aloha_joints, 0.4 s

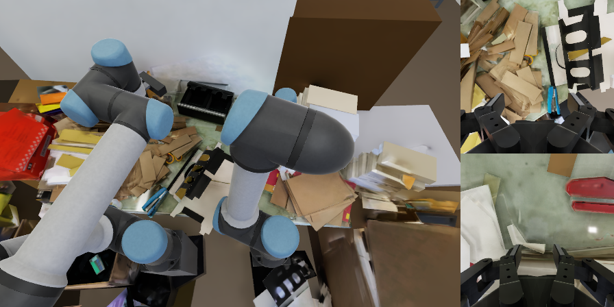R joints -206 -78 131 -149 -102 -113, 439 -323 41, -1 -23 -97, 100 -7 1, 44. L joints -203 -116 115 -89 -91 19, 333 198 311, -1 -2 -100, -67 -74 2, 85. Camera -120 -41 962, 47 -2 -88, -4 -100 1
[-3.551, -2.023, 2.005, -1.553, -1.589, 0.326, 1.00, -3.597, -1.358, 2.285, -2.593, -1.779, -1.966, 0.52]

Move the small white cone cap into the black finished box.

[-3.551, -2.023, 2.005, -1.553, -1.589, 0.326, 1.00, -3.606, -1.319, 2.299, -2.645, -1.777, -1.975, 0.52]
